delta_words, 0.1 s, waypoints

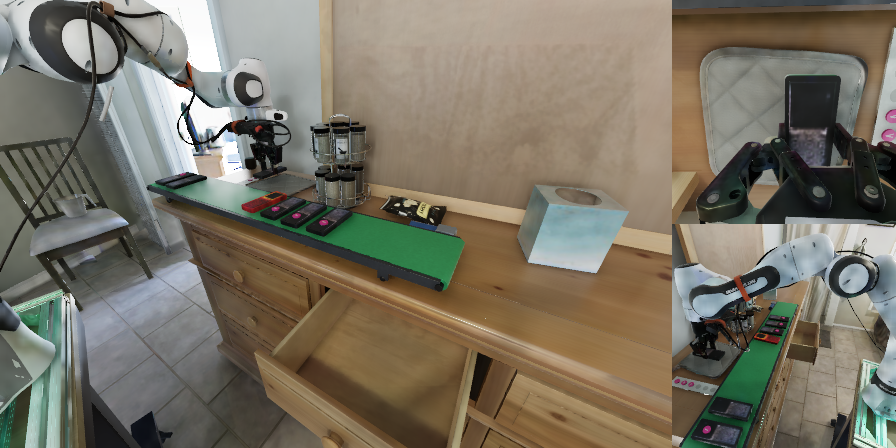R -254 271 946, 0 100 0, -82 0 57, 53. Camera 335, -2 47 88, 100 4 0

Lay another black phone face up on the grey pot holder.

R right 4 down 19 away 5 ccw 2 close 40
